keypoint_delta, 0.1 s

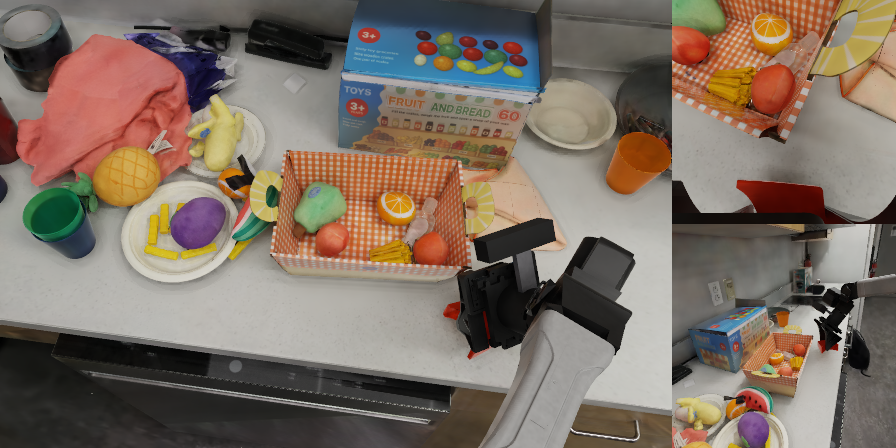R 196 724 274, -33 76 56, 92 11 38, 55. Camera 769, 0 86 51, 100 0 0

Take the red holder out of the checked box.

R497492498515501511495493504
